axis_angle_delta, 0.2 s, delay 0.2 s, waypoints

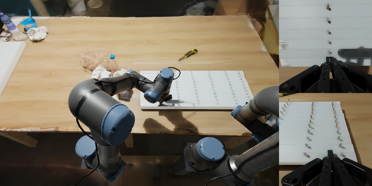R 328 -668 56, 71 1 -71, 1 -100 0, 0. L 332 -92 60, 0 0 -100, 1 -100 0, 5. Camera -191 29 1043, 52 2 -86, 2 -100 -1

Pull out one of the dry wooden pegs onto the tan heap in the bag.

right position: 0.0 0.0 0.0
left position: 0.0 0.0 0.4; rotation: -0.86 -0.26 -0.44 0.6; gripper: 0.0
